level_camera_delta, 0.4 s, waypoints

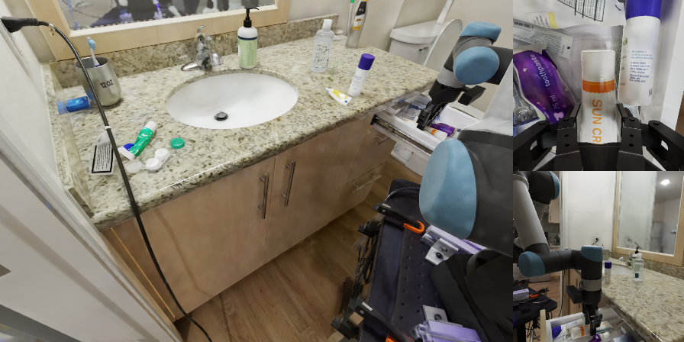R 569 466 688, 0 100 1, -80 1 -60, 39. Camera 377, 2 71 70, 100 -3 0

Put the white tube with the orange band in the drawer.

R499505500500500500512
